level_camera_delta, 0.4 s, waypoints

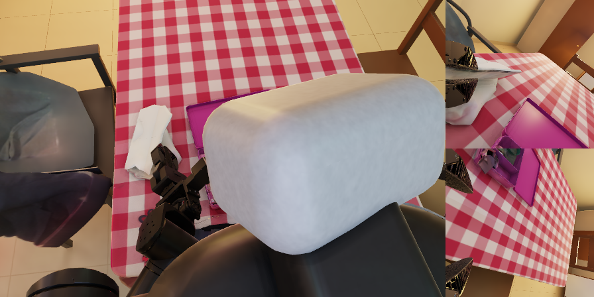R 469 660 362, -45 57 68, 84 1 55, 92. L -166 788 420, -28 35 90, 65 75 -9, 11. Camera 861, 0 88 47, 100 0 0

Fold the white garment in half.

L500502499500499501515
